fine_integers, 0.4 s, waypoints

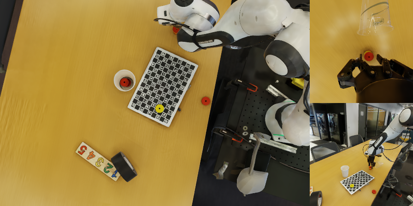R 547 -221 35, -1 0 -100, -94 34 0, 56. Camera 488 219 1473, 3 -7 -100, -94 -35 0
54672,-22101,3501,17993,-25673,-3,5591

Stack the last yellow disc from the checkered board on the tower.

54413,-20552,5515,17996,-25671,-28,5622
